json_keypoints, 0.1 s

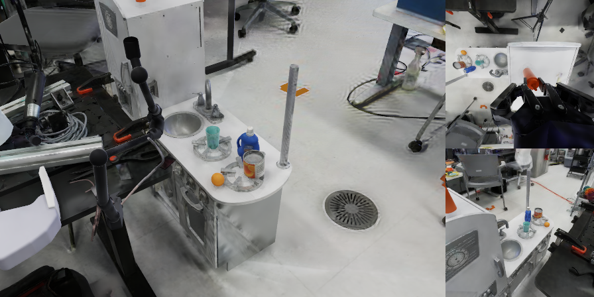R 570 384 480, -1 2 -100, -8 100 2, 34. Camera 85 -890 865, 41 65 -64, 84 -54 0
{"arm": {"points": [571.1, 381.8, 599.7, 572.4, 357.6, 479.1, 567.8, 411.3, 480.3]}}

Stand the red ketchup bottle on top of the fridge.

{"arm": {"points": [577.7, 383.7, 594.0, 578.5, 372.8, 474.1, 577.0, 392.8, 473.9]}}
